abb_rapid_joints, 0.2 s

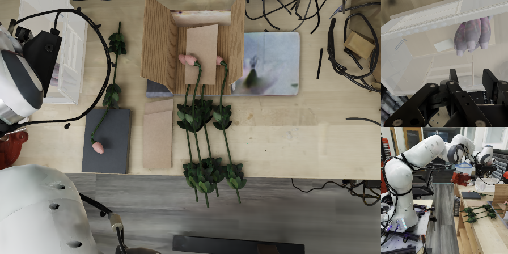R joints 31 59 6 -52 2 135 -41, 725 513 165, 26 30 -92, -93 33 -16, 38. Camera 469 -8 865, 12 15 -98, 2 -99 -15
MoveAbsJ [30.6,59.2,6.5,-51.6,1.6,134.6,-40.6], vmax, fine, tool0;
g_MoveTo 38.5;

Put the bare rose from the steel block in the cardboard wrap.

MoveAbsJ [28.1,55.6,9.0,-51.7,-3.5,125.7,-63.0], vmax, fine, tool0;
g_MoveTo 37.3;
